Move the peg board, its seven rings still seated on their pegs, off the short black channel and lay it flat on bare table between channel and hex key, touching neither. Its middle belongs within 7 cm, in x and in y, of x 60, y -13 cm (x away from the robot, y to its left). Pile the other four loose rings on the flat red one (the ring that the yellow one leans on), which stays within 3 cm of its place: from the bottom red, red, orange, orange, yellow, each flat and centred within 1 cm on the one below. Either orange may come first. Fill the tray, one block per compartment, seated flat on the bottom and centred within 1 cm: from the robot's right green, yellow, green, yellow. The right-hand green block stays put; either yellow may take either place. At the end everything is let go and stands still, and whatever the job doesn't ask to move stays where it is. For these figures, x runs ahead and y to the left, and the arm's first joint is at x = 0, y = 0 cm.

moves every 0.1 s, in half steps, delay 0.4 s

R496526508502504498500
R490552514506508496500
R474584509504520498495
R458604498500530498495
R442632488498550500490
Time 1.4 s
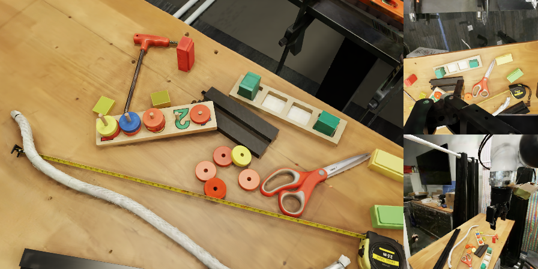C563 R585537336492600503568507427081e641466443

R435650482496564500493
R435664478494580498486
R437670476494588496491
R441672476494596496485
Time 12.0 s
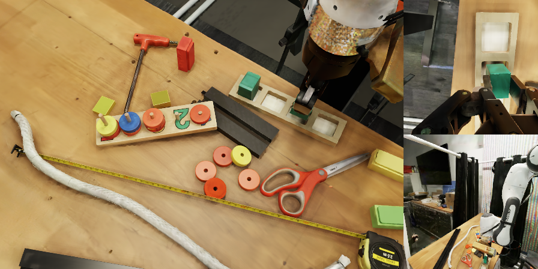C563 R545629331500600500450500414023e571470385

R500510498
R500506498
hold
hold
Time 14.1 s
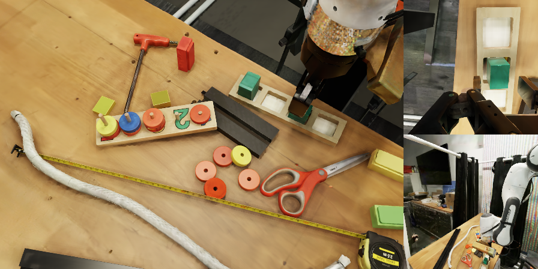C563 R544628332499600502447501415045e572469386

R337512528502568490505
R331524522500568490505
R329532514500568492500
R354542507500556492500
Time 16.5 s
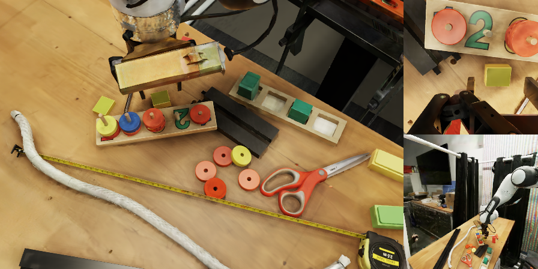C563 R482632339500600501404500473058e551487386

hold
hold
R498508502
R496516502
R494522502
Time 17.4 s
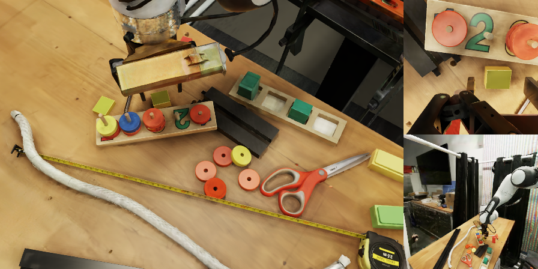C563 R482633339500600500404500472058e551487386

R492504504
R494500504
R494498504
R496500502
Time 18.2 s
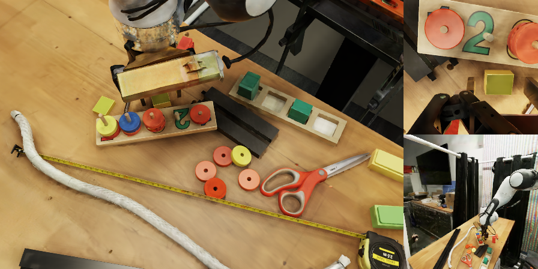C563 R481636339500600500404500472058e549490386

R500500502500502500460
R500500500500500500463
R502502500500500500468
R502502500500500500468
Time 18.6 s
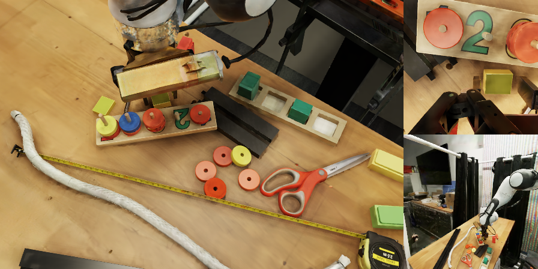C563 R481636339500600500404500472041e549490385

R502502500500500500468
hold
hold
hold
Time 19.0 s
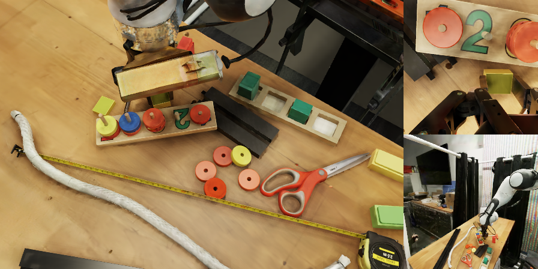C563 R481636339500600500404500472031e549489385

hold
R514480508502500496490
R523458517504500494490
R531422517504496494490
R537388517504492494490
R578374507502474498490
R618374500498456502490
R666400502498438502490
R692422513500426500490
R701446521502420502490
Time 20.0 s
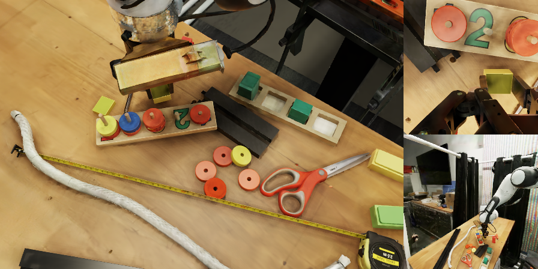C563 R481632340501600501404501471031e551487386

R701460527502418502490
R693478529502424504490
R685492529502430506490
R623528520502452506490
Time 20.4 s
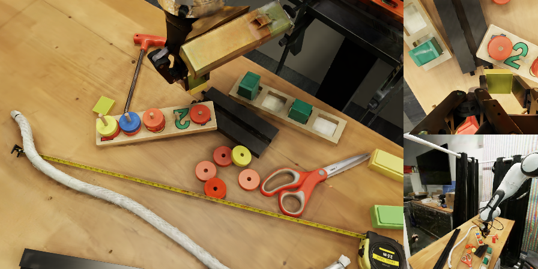C563 R501618336501600499418500443031e564473390

R568560512502472504490
R522564507500486504490
R498562504
R494542502
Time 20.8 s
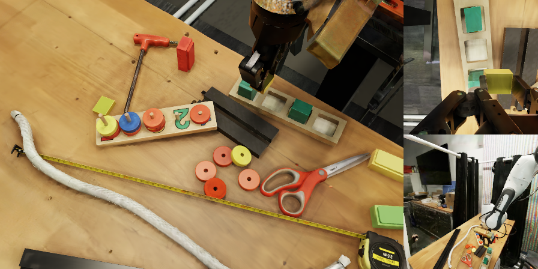C563 R529618336502600500443501418031e575466392

R492520496
R492504492
R492494492
R492492494
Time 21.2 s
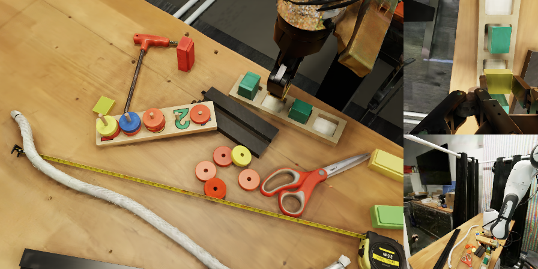C563 R535626338501600500451500413031e573468389

R494494496
R496504498
R498514500
R500514500
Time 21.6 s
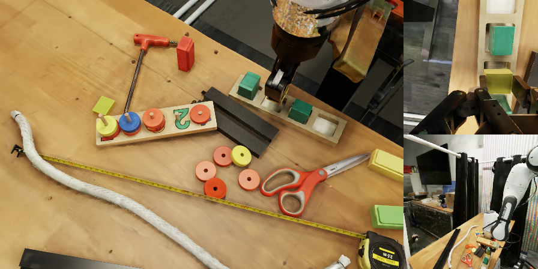C563 R535629338501600499452500413031e571470387

R500512498
R500508498
R498504498
R498504498
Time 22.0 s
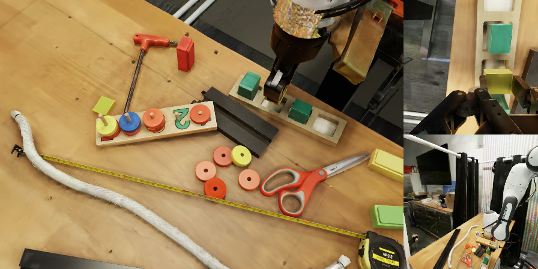C563 R534629338500600500451500413031e571470387

hold
hold
hold
hold
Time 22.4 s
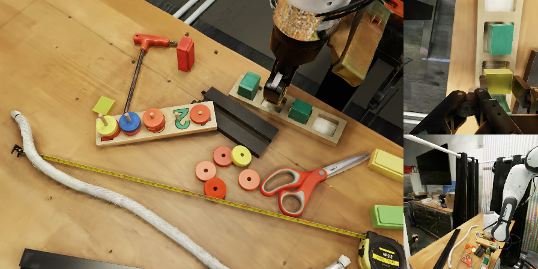C563 R534630338500600500451500413031e570470386

hold
hold
hold
R502502500
R502508500500502500490
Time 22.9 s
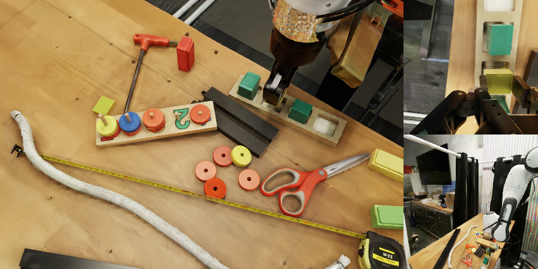C563 R534630338500600500451500413031e569471386

R504510500
R504512500
R502508500
R500506500
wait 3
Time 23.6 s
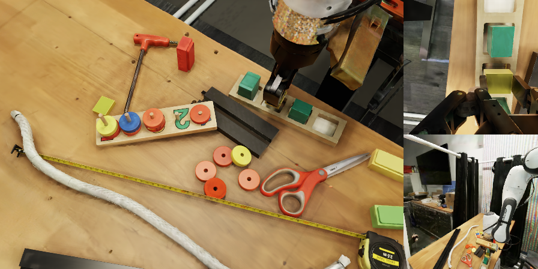C563 R535631338500600500450500413031e569471385

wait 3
R500508500
R500514500
R500518500
R502520498
R500516498
R500510498
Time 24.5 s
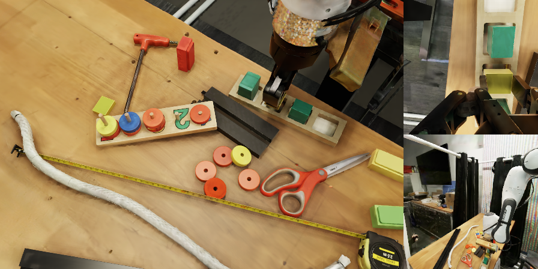C563 R534632338500600500450500413031e569472385

R498504498
hold
hold
hold
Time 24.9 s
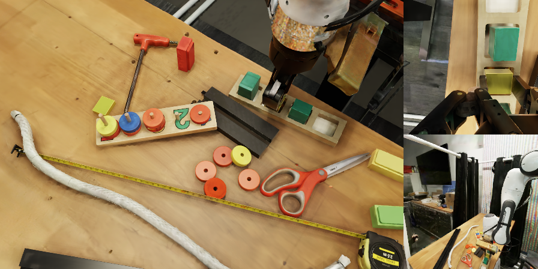C563 R535635338500600500450500413031e567474383

hold
hold
R500498502502500500515
R500496502502500500515
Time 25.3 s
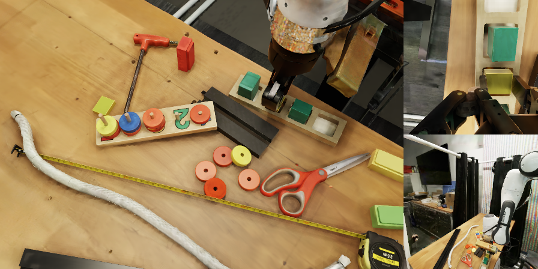C563 R534635337500600500450500413031e567474383

R500494502502500500515
R500492504502500500508
R509478516504498498500
R517462531508496496500
R481422519506482500500
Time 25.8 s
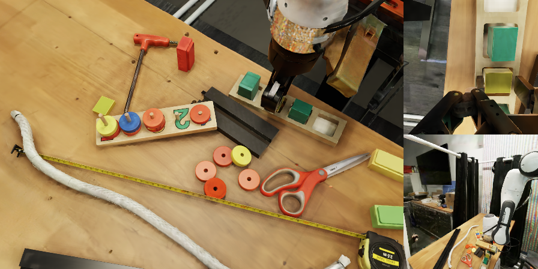C563 R534635337500600500450500413042e567474383

R444384506504466502500
R404390509502440498500
R379414514502418492500
R361444515502402488495
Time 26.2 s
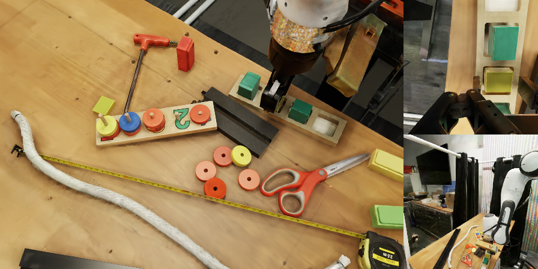C563 R534635338500600500450500413046e567474383

R352470509502392488495
R348488497500388488495
R346502486499384486500
R341516482499382486500
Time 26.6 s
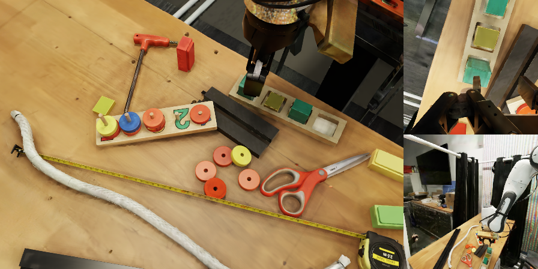C563 R520620339498600502478502402045e570468392

R333524482496382488500
R325536482496386488500
R321546482494392490500
R343554480494412490500
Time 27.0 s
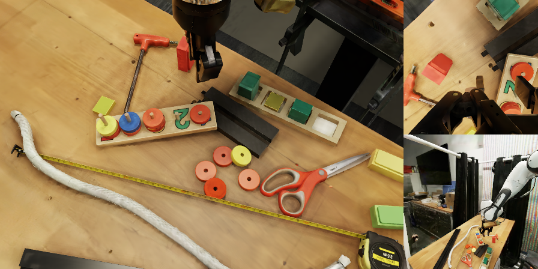C563 R496616341499600504532504406039e561473397

R365558479494430490500
R403552474492452494500
R429542467490468498500
R459526471492480500500
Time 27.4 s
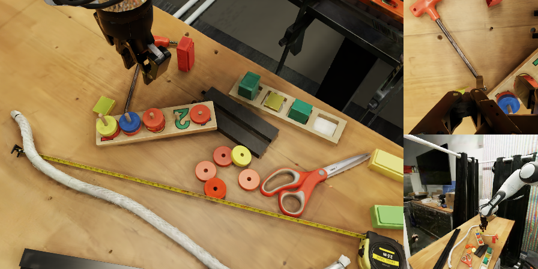C563 R471619341500600504577503437039e547486399

R479510479494488498500
R489498484496492498500
R494492488496492498500
R498492492498492498500
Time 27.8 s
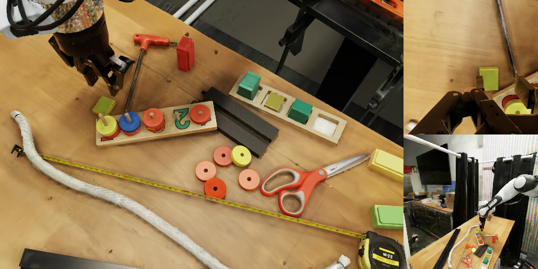C563 R456627339500600502590501456039e538500399

R500494494498492496500
R502506496498496496500
R502516498
R502516500
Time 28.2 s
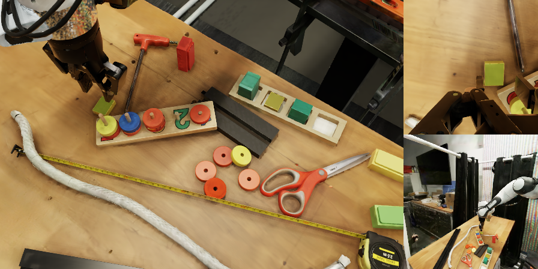C563 R454628338499600501590501457039e537503398

R502514500
R500506500
hold
hold
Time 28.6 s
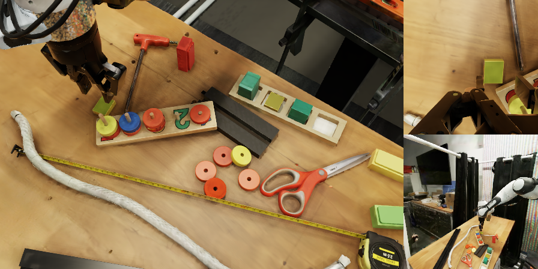C563 R454629337500600501591501460039e537503398

hold
hold
hold
R500514498498500500494
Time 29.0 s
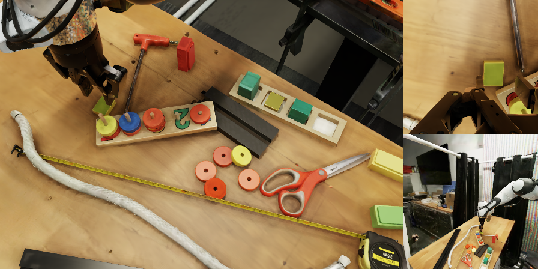C563 R454630337500600501591500460039e536505398

R496528494498500500494
R496538492
R494544492
R492538492
R490530494
R490518494
R488510496
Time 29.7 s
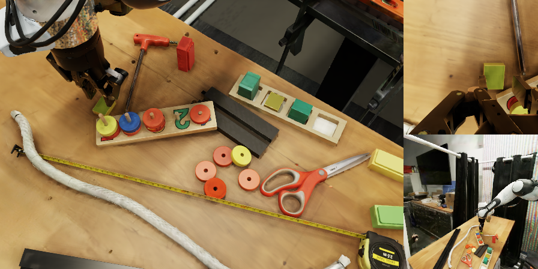C563 R455633337501600501591499460033e536506398

R490506496
R492506496
R492506498
R492506498
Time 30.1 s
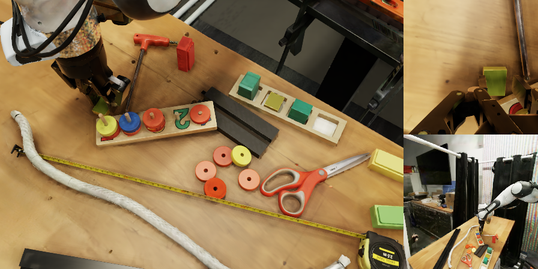C563 R455637337502600500591498459033e534509398

R494506498502498504467
R496506500502500502467
R500506500502500500471
R504508504502500500479
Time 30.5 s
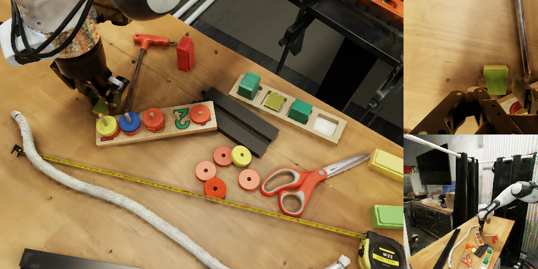C563 R454637336502600499591498459033e534510398

R504508504500500500488
R504508508
R502508508
R502508508
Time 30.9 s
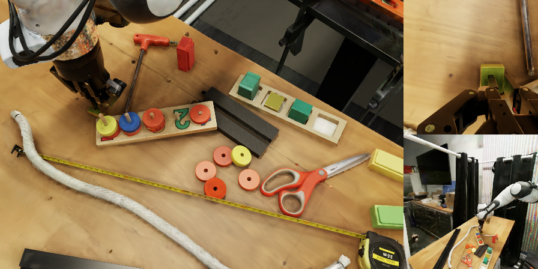C563 R453636336500600500592500460012e535510397

R502508508
R502508508
R502508508
R502508508
R502508508
R492474514502502500500
R481438521504502500500
R497412524506504498500
R521390525506506494500
R578388511504522494500
R630394495498540498500
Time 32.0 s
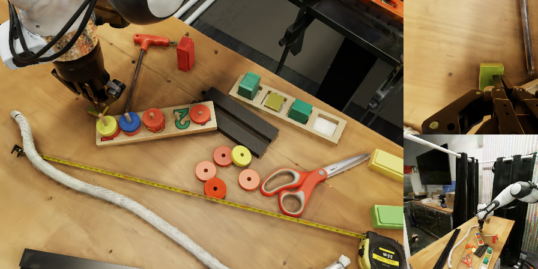C563 R453636335500600500592500460000e535509396

R684416493498562498500
R714434498498576498500
R730450508500588498500
R732458516502596498500
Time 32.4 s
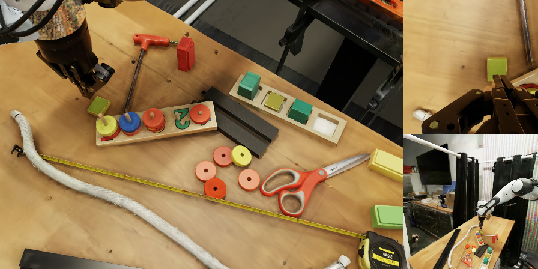C563 R452626336498600501590502456000e538503397

R727464520502602498500
R721466520502606500500
R715470518502606502500
R712474518504606502500
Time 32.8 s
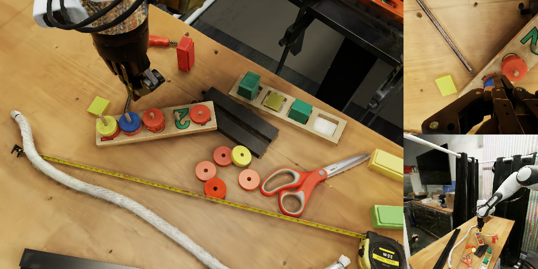C563 R473620331499600499573500432000e546488396

R710480516502604502500
R706486513502602502500
R700496511500594502500
R696504511500586502500
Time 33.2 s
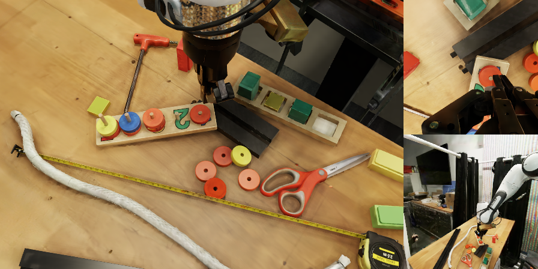C563 R506620329500600499526499403000e562474391

R673528520502570498500
R655548530506554494500
R589544517502538498500
R532532497498526502500
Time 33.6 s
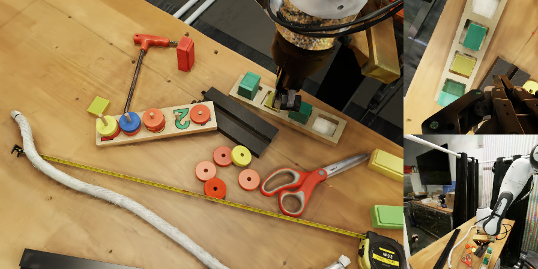C563 R532621326500600500484500401000e574468387

R502518492498516504500
R494508496500510502500
hold
hold
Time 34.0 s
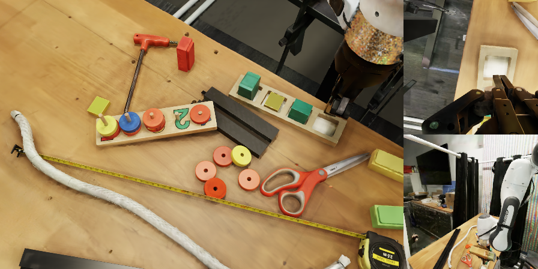C563 R556627326501600500455501411000e580468381

R506496500
R508498502
R508506502
R506516502
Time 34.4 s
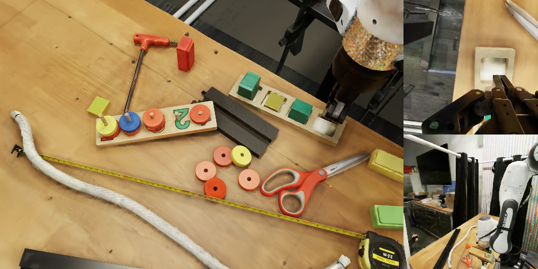C563 R555629325500600499452499413000e580469378

R506514502
R502512502
R500506500
hold
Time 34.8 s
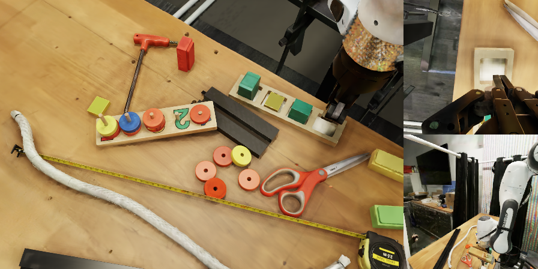C563 R555630325500600499450499413000e580469378

hold
hold
hold
hold
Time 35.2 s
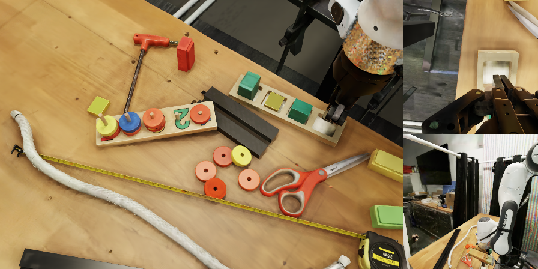C563 R556631326500600500450500413000e579470377

hold
R499484516504496500500
R499464532508492498500
R449438522504478500514
R400410510502466502505
R363422517502448498510
R349444531504434492500
R343464534504420490515
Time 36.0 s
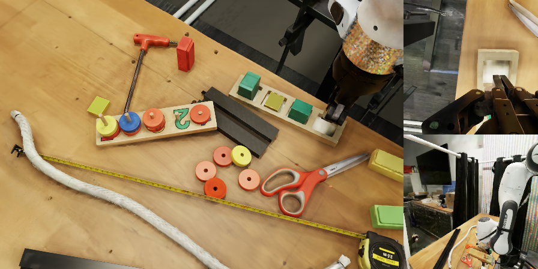C563 R555630326500600501452501412002e579470378

R341474530502410488510
R335482518500402488517
R332488510500398488510
R328496504498396488517
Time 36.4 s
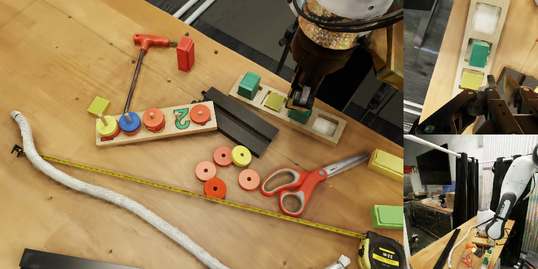C563 R535621329498600502475501403014e577467386

R326502502498394488509
R322510504498396488508
R318514503498398488500
R316522501498406490500
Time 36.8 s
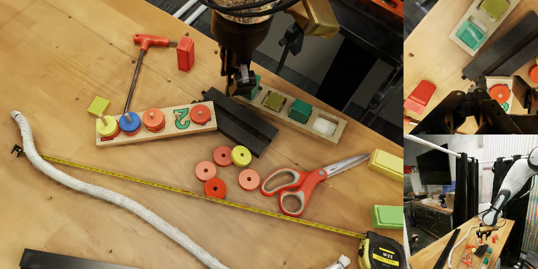C563 R512617334498600503515503401033e569469391

R316528499496414490500
R340538496496430490500
R364546493496444490500
R400546484494462494500
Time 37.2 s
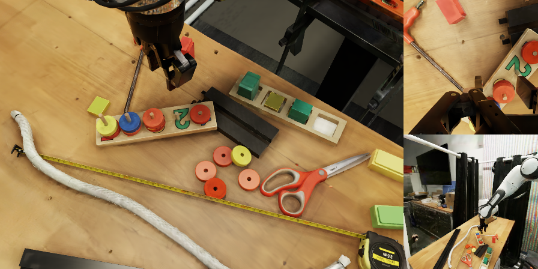C563 R485616337499600503562503421042e556478394

R429540473490474498500
R459524475492484498500
R479508481494488498500
R488496488494492498500
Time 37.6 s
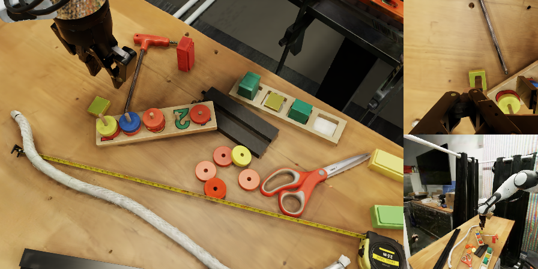C563 R460620340500600504586502449042e543493396

R496490492496492498500
R498490494496494496500
R500490494496494496500
R502502496496496496500
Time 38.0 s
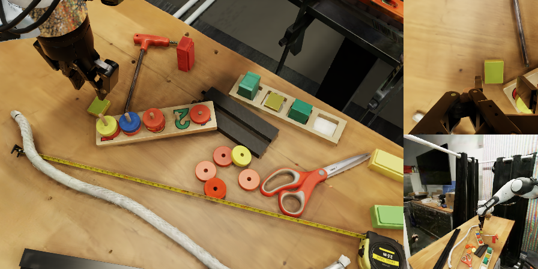C563 R452627337499600502590501456042e538503395

R502514500
R504516500
R504514500
R502506498
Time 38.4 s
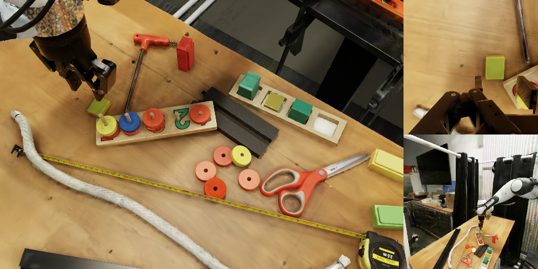C563 R451626336499600501591501458042e538503395

hold
hold
hold
hold
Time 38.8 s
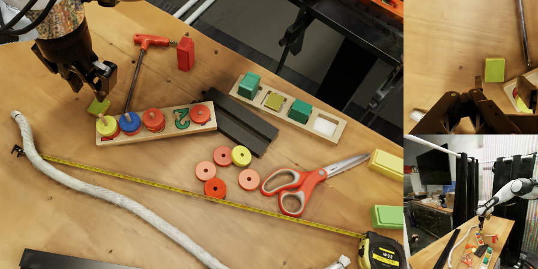C563 R451628337500600501591500459042e537504395

hold
hold
hold
hold
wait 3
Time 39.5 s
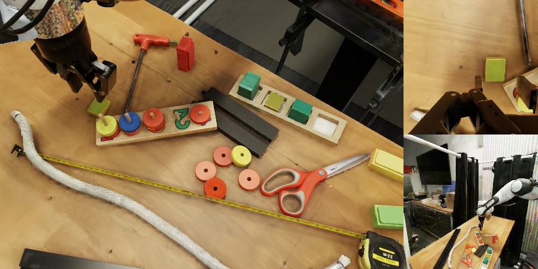C563 R451627337500600500591500459042e537504396

hold
R518522507502498498500
R536544511504496494500
R520548511502498498500
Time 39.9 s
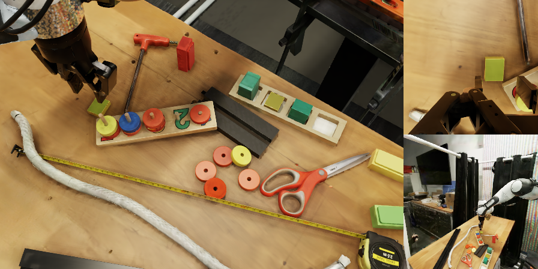C563 R451628336501600500591499458042e537505396

R498542510500498502500
R486532507
R482528507500500506500
R482522505502500506500
R484520503502500506500
R486514501502500506500
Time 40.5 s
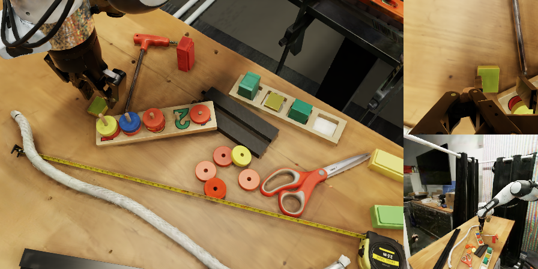C563 R454633337504600500591497459042e536507395

R486510501502498506500
R486506503502498506500
R486504503502498506500
R488504504504498506500
